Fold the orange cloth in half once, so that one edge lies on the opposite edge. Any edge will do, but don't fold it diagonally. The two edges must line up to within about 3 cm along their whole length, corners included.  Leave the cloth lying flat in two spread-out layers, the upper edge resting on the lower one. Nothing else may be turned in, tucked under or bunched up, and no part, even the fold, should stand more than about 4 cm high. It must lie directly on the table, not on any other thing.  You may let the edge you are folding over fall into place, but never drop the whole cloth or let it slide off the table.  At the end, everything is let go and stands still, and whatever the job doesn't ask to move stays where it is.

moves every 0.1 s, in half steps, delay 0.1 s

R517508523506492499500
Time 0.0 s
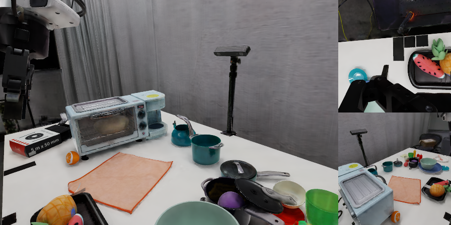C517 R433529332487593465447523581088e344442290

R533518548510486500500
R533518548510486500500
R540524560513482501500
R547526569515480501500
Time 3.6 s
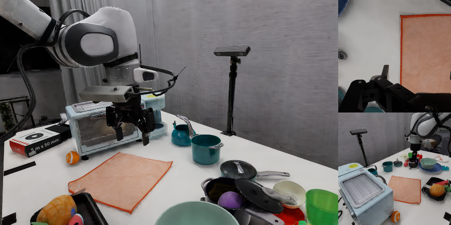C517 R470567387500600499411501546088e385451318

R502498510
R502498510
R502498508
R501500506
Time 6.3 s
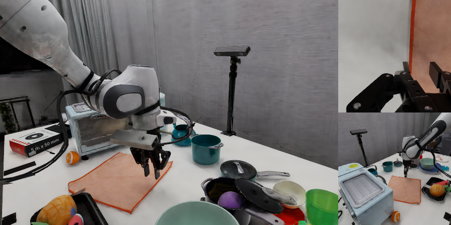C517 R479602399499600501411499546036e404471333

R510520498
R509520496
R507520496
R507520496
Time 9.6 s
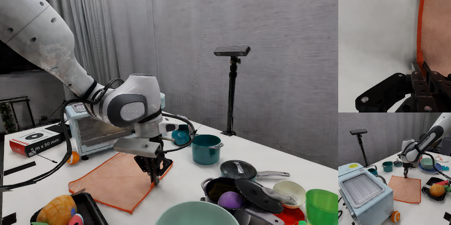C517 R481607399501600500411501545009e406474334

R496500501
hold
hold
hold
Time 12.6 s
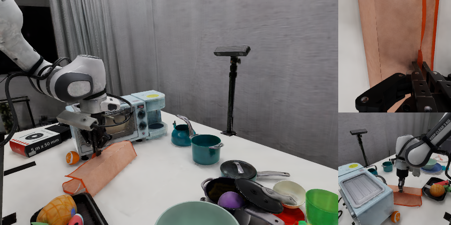C517 R426593426486599508410484542009e387460335

R481532515498506502491
R485526516
R491520514500506500491
R493518514500506498491
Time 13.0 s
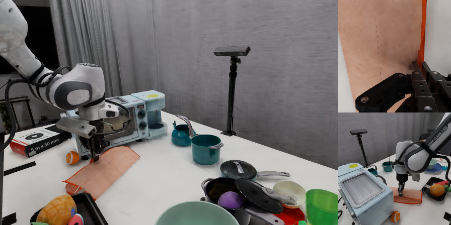C517 R423598427485599508411483542009e389463337

R491518514498506498491
R491520512498506500491
R491520512498506500491
R494518512498506498491
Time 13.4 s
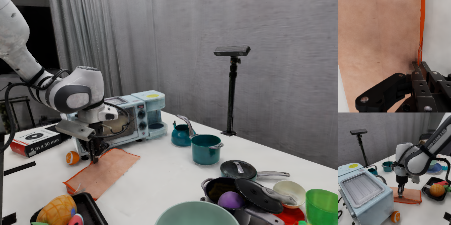C517 R422600428485599508411483542009e389464338

R496514511498506498491
R498508511
R500504510
R502502510
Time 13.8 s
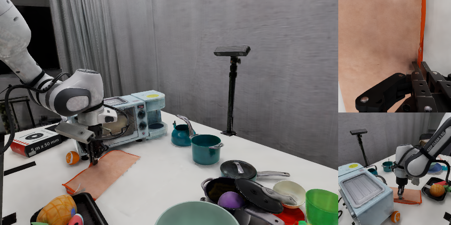C517 R421603428485598508411483542009e390465339

R502500508
R504502507
R505502505
R507502503
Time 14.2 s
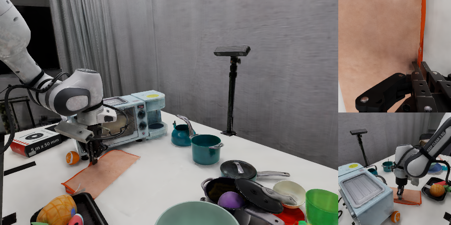C517 R421602429485598508412483544009e389465340

R506502499
R503502497
R501500496
hold
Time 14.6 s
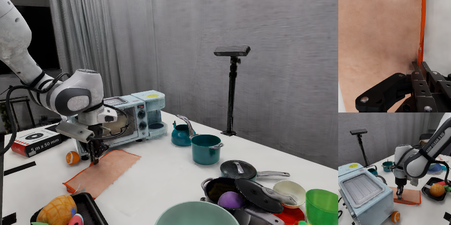C517 R421603429486599508412484545009e389465340

hold
hold
hold
R500498498500500502521
R500498498500500502521
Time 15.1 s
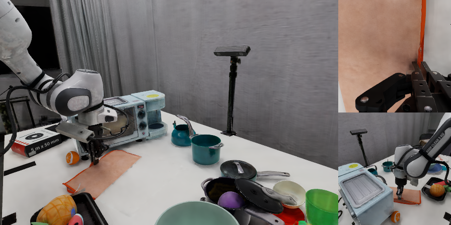C517 R421603429486599508412484544009e389465340

R500498498500500502521
R500498498500500500512
hold
hold
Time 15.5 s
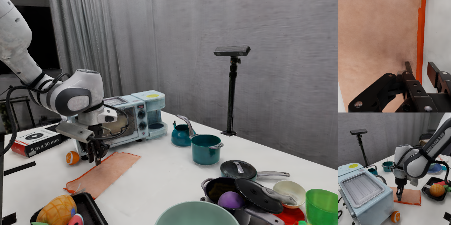C517 R421603429486599508412484544030e389465340

hold
hold
hold
hold
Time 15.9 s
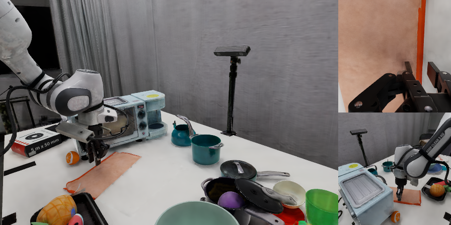C517 R421603429486599508412484544030e389465340

hold
hold
R505470497500500500540
R513442493500500500540
R524408486500500500540
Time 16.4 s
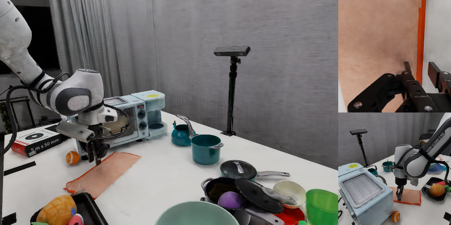C517 R422603429486599508412484544032e389465340

R532384480500500502540
R541374472500498502536
R544374469502498502527
R548380468503496503517
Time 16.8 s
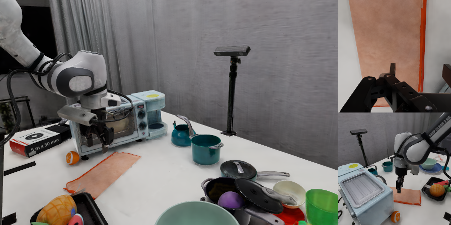C517 R428587426487599507412485546075e386459334

R548386468503496503508
R553392470503496503500
R557396471503496503500
R537430481505496503500
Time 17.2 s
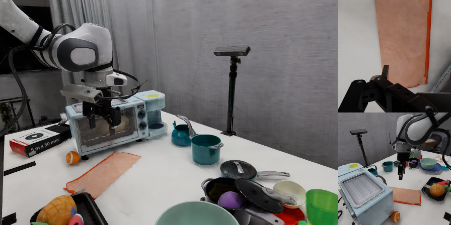C517 R438569421487599506412486546088e383454326

R519462492505496503500
R500490502503496503500
R491502506503494503500
R492504508503494503500
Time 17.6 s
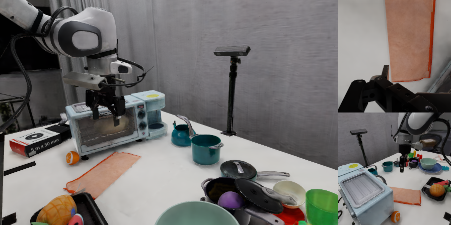C517 R442562418487599507413486546088e382452324

R492504510503496503500
R494504508
R495504507
R499504504
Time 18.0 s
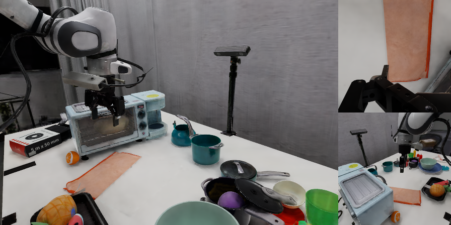C517 R441562419486599508412484545088e382452324

R501504504
R502504502
R504502501
R504500501
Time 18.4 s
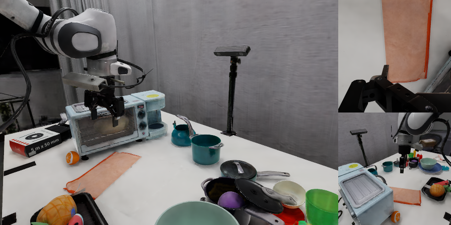C517 R441562419485599508412484544088e383452324

R505500503
R503498503
hold
hold
hold
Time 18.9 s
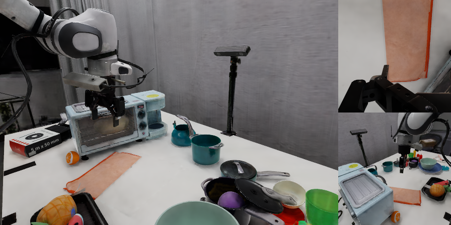C517 R441562419485599508412484544088e383452324

hold
hold
hold
hold
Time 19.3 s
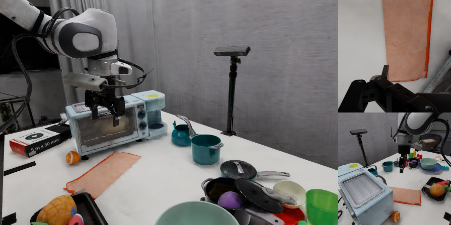C517 R441562419486599508412484544088e383452324

hold
hold
hold
hold
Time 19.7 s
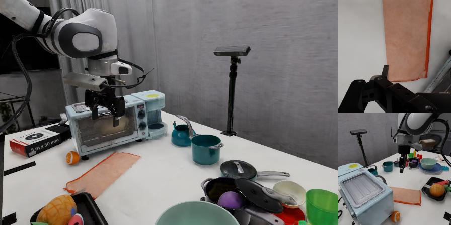C517 R441562419486599508412484544088e383452324

hold
hold
hold
hold
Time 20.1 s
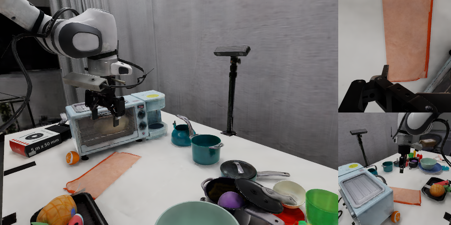C517 R441562419486599508412484544088e383452324

done
